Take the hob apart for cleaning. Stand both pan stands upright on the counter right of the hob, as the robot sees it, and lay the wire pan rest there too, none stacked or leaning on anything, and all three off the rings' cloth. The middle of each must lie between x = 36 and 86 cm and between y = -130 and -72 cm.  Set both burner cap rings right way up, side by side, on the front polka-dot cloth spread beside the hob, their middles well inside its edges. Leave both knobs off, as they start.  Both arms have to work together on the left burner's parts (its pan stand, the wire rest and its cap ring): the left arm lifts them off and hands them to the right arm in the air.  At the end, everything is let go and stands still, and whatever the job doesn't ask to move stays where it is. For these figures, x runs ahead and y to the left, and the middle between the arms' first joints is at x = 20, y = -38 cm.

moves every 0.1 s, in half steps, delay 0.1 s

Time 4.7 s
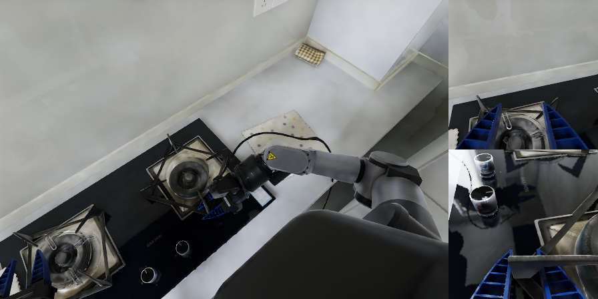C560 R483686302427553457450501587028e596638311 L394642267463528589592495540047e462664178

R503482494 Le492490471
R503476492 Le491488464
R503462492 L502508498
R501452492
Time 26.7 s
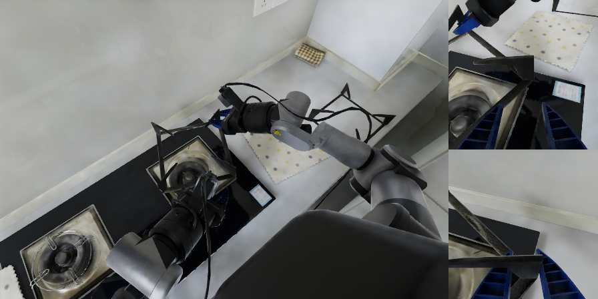C560 R492664381429554545555501584027e597634313 L494655311542553574587501450045e439652210

R567502538500518500490 L440492483496486497500
R568502536500518498490 L433504488496482499500e473484466
R566500534500518498490 L435506491498482500500e473482464
R564500531500516498490 L435508491498482502500
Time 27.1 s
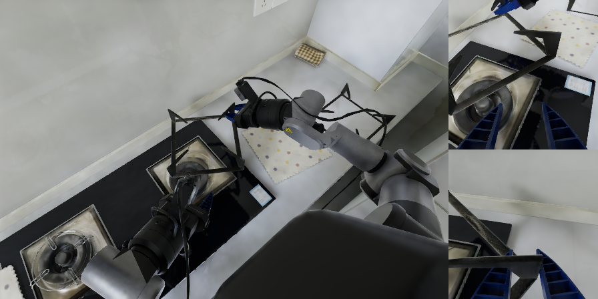C560 R505664388436554554565501576027e603634310 L482654309534554577592499460045e435649205

R566502534500516498490 L433506490496482499500
R568502534500518500490 L433508486496480499500
R570502534500520500490 L434510484496480499500
R568504534500520498490 L436510483498480500500
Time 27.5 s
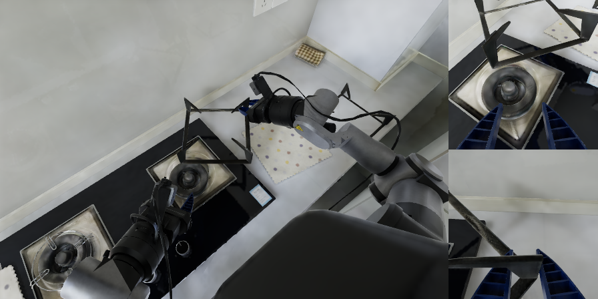C560 R520664395444554563575501566027e607633307 L467655307522555580597499474045e432647198

R566504532500518498490 L434508482498480500500
R566506532500518500490 L436508481496480499500e487486462
R568504532500520500490 L436508479496480499500e487484464
R568504532500520500490 L437508475498480500500
